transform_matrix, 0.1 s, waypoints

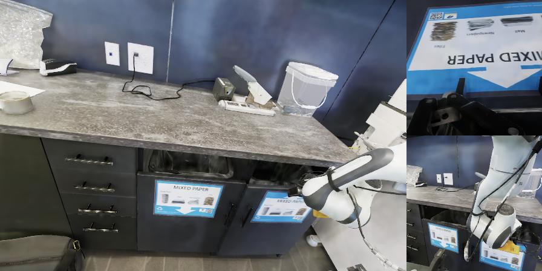R 578 -295 -206, 49 -8 -87, 14 99 -1, 88. Camera 121 341 391, 81 -25 -53, -18 -97 18
matrix: -0.859 0.136 0.494 0.578 0.111 0.991 -0.079 -0.295 -0.500 -0.013 -0.866 -0.206; gripper: 0.088

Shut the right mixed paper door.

matrix: -0.834 0.119 0.539 0.594 0.098 0.993 -0.067 -0.293 -0.543 -0.003 -0.840 -0.204
